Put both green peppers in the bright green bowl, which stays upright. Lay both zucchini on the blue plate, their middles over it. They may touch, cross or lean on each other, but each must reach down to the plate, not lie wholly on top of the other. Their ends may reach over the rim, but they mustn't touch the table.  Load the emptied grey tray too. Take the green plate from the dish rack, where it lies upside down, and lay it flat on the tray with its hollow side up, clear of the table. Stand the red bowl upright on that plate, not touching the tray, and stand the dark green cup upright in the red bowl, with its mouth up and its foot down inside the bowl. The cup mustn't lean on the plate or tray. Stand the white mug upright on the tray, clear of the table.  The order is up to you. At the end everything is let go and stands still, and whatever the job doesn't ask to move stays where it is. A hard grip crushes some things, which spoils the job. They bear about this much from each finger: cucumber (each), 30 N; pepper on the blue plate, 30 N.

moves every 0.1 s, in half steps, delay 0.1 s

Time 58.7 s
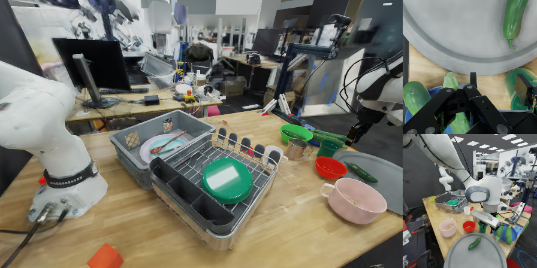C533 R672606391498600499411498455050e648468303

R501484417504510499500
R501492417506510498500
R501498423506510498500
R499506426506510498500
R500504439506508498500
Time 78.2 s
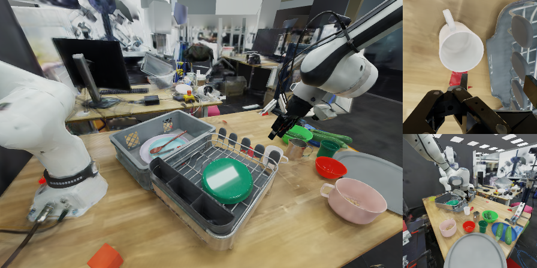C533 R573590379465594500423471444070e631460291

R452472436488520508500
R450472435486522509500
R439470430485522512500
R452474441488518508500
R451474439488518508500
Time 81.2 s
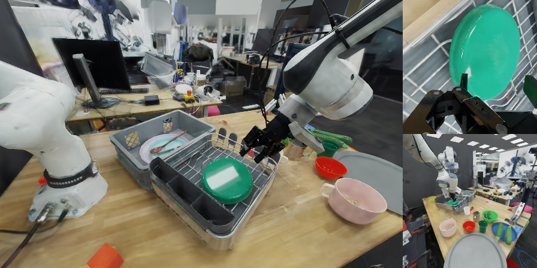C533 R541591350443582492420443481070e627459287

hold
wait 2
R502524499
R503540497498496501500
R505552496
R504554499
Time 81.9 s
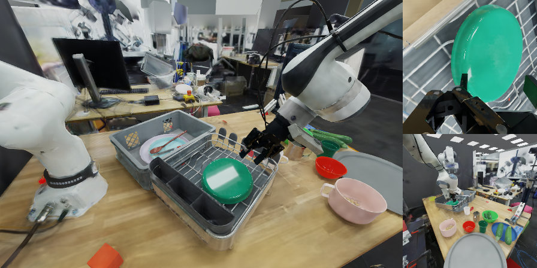C533 R542595350443582490420443480070e626461289

R503544501497498503500
R499534503
R497524503
R494518502
R494516502
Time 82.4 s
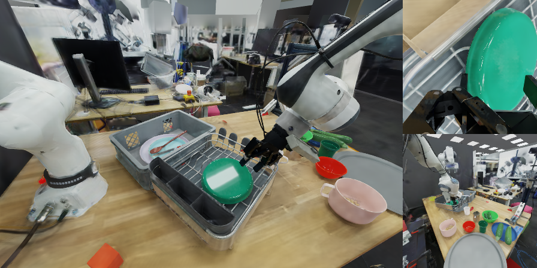C533 R542602350443581489421442480070e625465294

R496516501
R498518501
R498514501
R498510501
R499504503
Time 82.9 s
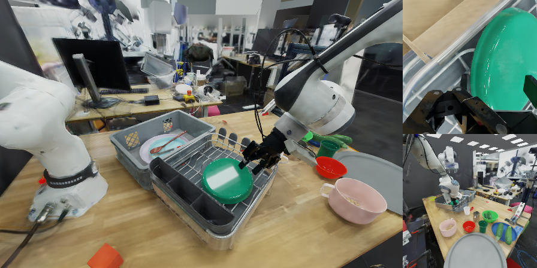C533 R542605350443581488421442480070e625467295

hold
hold
hold
hold
hold
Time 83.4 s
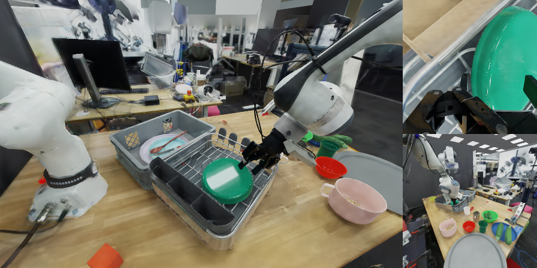C533 R542605350442581489421441480070e624467296

hold
R493508498
R488518496
R482526496
R477534495
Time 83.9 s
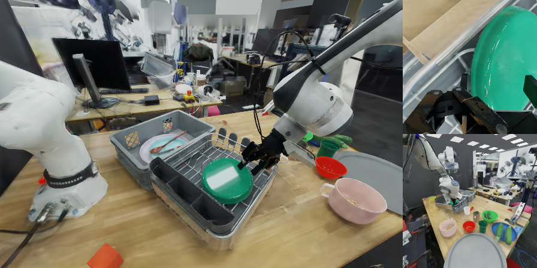C533 R541606349442581489422441480070e624468296

R482528498
R487520500
R492510503
R497506503
R499504503
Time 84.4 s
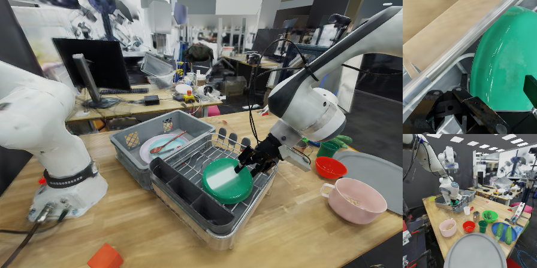C533 R539609349442581489422441480070e623470298

R499504503
R500504500501500497460
R500504500501500497460
R502502499501500497460
R500500500499500498460
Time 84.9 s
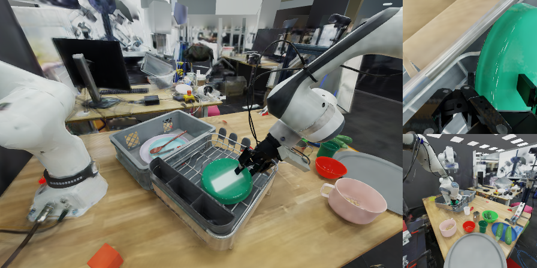C533 R539609349442581489421442480052e622471298

R501500497499500498460
R501502497499500498460
R501502497499500498460
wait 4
R499482498
R497464499
R492440496
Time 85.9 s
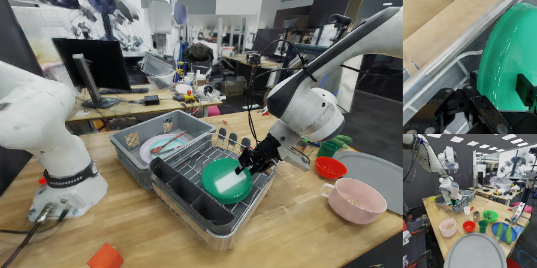C533 R539609350443581490421442479051e622470297

R488420496
R480404490497500499460
R475396483496500499460
R472404476495498498460
R473412471494498496464
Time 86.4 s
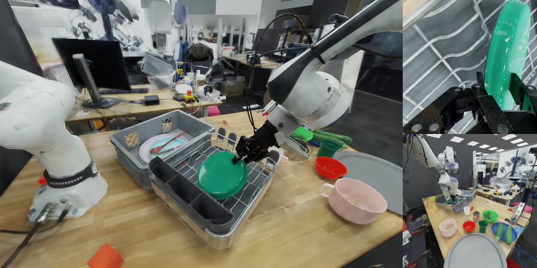C533 R533596352441580492422441479034e622465292

R474418469494498494467
R475418471494498494470
R493400475499496485472
R510380481505496479475
R523404486503496480477
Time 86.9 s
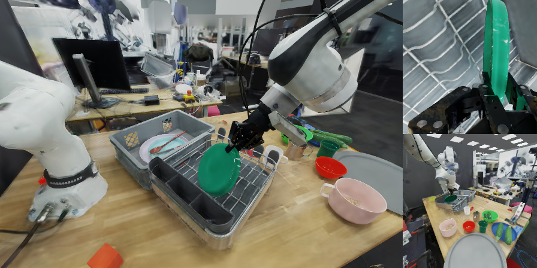C533 R525581350443582493421443478022e622459285

R526432483500498487479
R531468479497500491479
R535496479495500491479
R535506479494498489490
R531502479493498492490
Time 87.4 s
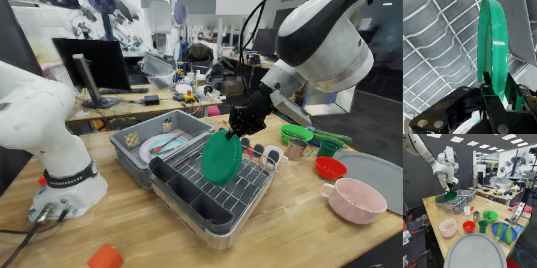C533 R525571350447584495419447475021e624455278

R523496481495500493490
R514490486
R507490491
R502492495
R500498500
